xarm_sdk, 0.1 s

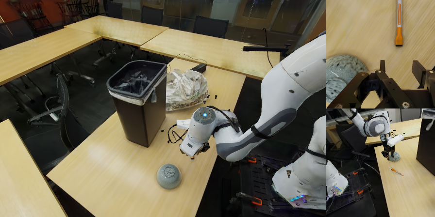R 468 -10 114, 3 -16 -99, -94 -33 2, 45. Camera 490 424 838, 20 -68 -70, -96 -27 -1
arm.set_servo_cartesian([468.2, -10.2, 113.7, 178.8, -9.5, -70.6])
arm.set_gripper_position(454)

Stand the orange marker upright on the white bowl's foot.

arm.set_servo_cartesian([473.0, -43.9, 105.5, 179.8, 3.5, -69.6])
arm.set_gripper_position(457)
